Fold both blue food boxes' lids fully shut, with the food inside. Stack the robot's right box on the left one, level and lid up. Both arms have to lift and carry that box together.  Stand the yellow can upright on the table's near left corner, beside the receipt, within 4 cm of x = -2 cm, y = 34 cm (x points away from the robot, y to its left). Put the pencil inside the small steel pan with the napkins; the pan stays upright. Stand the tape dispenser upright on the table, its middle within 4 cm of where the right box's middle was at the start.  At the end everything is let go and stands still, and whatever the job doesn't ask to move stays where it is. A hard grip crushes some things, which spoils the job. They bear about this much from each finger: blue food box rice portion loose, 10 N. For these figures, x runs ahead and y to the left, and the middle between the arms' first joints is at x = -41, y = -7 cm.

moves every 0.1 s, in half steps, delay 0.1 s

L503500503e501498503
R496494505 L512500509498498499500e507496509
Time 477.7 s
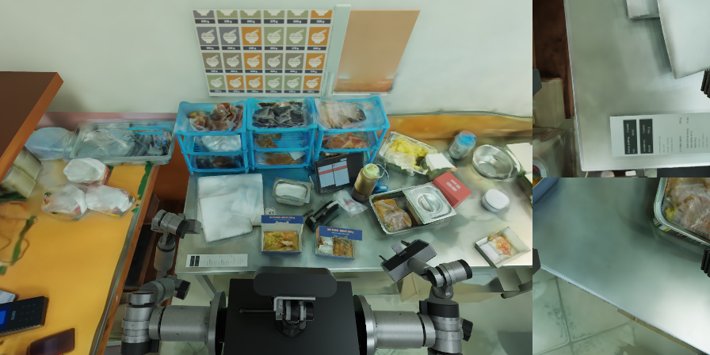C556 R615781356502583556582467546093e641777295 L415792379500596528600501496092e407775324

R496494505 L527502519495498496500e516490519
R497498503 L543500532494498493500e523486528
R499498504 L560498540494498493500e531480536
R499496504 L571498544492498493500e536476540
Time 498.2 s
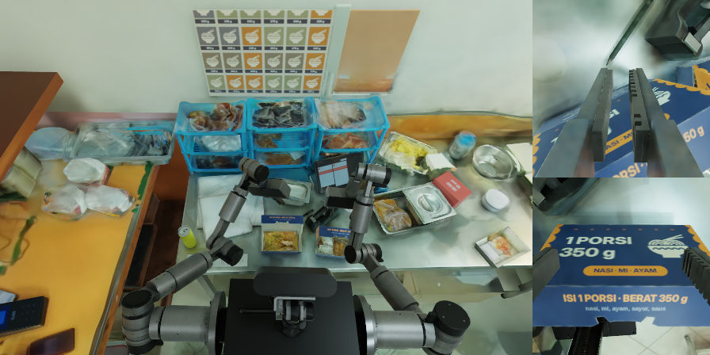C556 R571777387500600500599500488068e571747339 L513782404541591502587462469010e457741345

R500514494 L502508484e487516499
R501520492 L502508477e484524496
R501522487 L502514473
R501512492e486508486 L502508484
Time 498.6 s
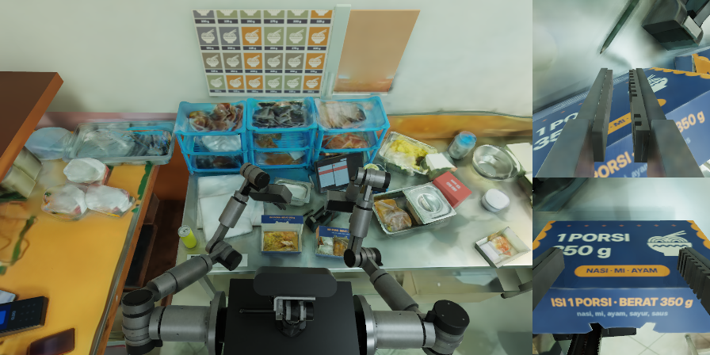C556 R571781385501600499599499488065e570750336 L514783400541591502587462468010e456746343

R500512494e484506485 L500506483
R498518489 L500506477
R499522485 L503508471e488522493
R499514491 L502504484e482512502
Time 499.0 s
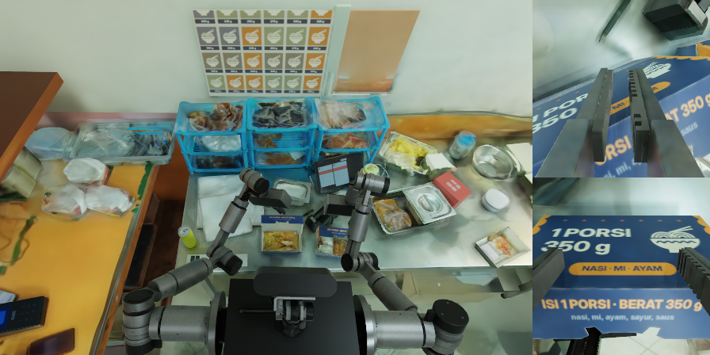C556 R571784383500600500599500488065e569752334 L514784395541591503587462469010e456749341

R498508489 L500502483
R498510482 L499502476
R498512478 L501504470
R499506487 L500502483
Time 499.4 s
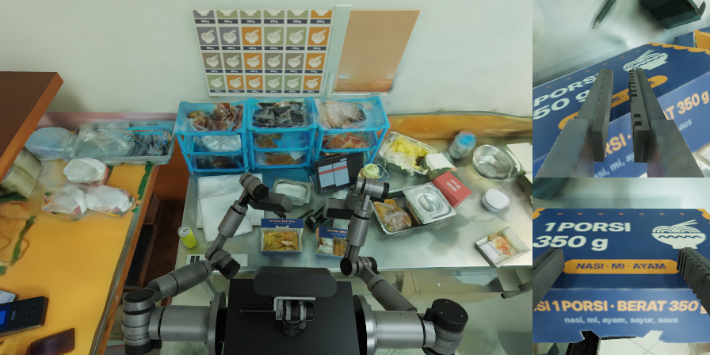C556 R570786380500600500599500488065e567755330 L514785391541591502587462469010e454753339

R499506487 L500504483e485510501
R498510482e485510479 L500508477e484516498
R498514478e483510476 L497510473
R496508488 L498506482
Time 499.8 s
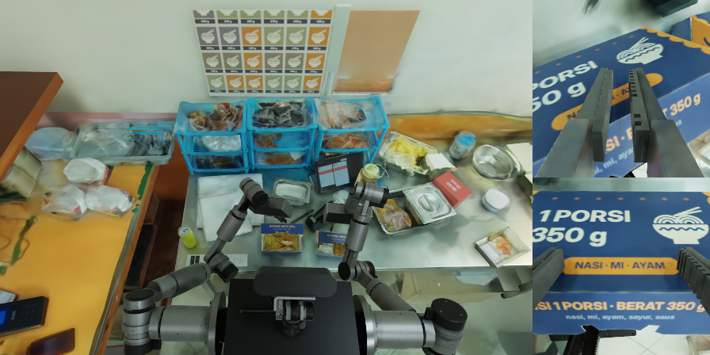C556 R570788376500600500599500488065e566757328 L514786386541591502587462468010e453756338

R498510489 L500508483
R498514484 L500512478
R497516480 L499514476
R498510489 L499510485e485510499
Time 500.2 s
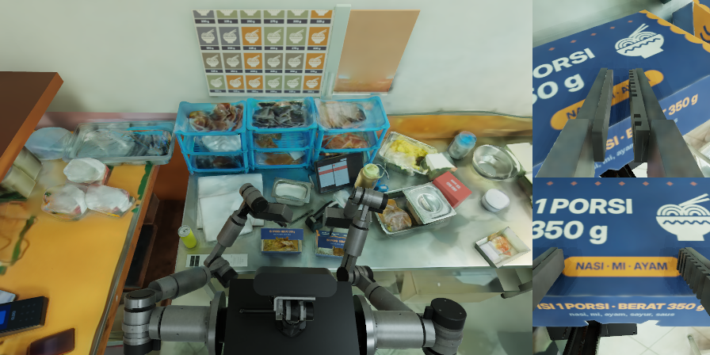C556 R569791373500600500599500488065e565759324 L514788382541591502587462468010e453759335

R499510491 L501512485e485510501
R499516487 L499516480
R498520484 L500518478
R500512489 L499512487
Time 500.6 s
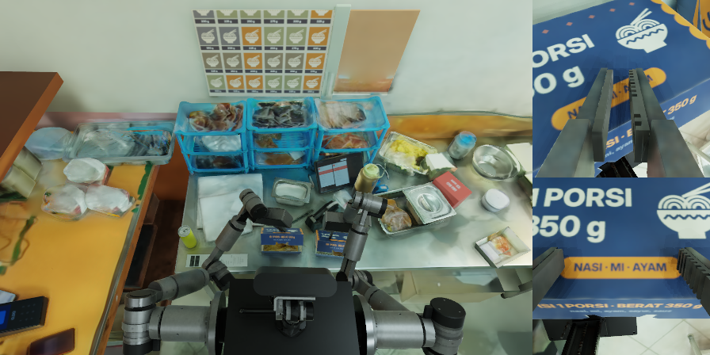C556 R569794370501600499599499488065e564762321 L514791378541591502587462468010e451763333

R499512491 L500514489
R497518490 L499518485
R498522489 L499522480
R498514493 L500514489
